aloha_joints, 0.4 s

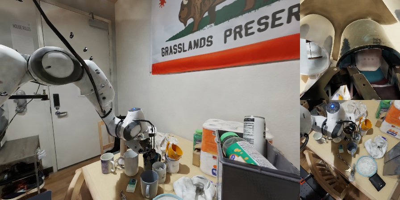R joints 10 37 -3 -111 -5 166 11, 694 89 79, 32 0 -95, 0 100 0, 45. Camera 248 -463 534, 62 77 -12, 78 -63 0
[0.170, 0.648, -0.046, -1.931, -0.092, 2.892, 0.200, 0.51]

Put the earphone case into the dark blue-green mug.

[0.173, 0.687, -0.050, -1.899, -0.091, 2.924, 0.202, 0.05]
